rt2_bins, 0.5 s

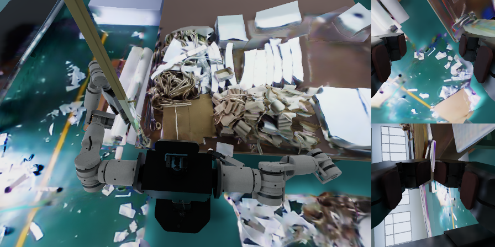R 290 -176 14, 49 83 -26, -13 -22 -97, 13. L 436 440 222, -10 -2 -100, -65 -75 8, 102. Camera -199 -45 1393, 46 3 -88, 6 -100 0

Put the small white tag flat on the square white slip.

0 126 127 135 127 128 128 223 128 128 128 128 128 128 0
